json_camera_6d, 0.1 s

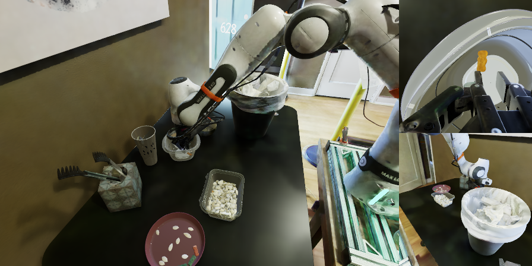R -67 77 921, 4 79 61, -64 49 -59, 24. Camera 655, -3 -79 -61
{"arm": {"position": [-0.067, 0.077, 0.921], "rotation": [0.764, 0.371, -0.527, -0.644, 0.485, -0.592], "gripper": 0.024}}

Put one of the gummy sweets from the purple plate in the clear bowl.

{"arm": {"position": [-0.065, 0.077, 0.920], "rotation": [0.764, 0.369, -0.530, -0.644, 0.486, -0.591], "gripper": 0.024}}
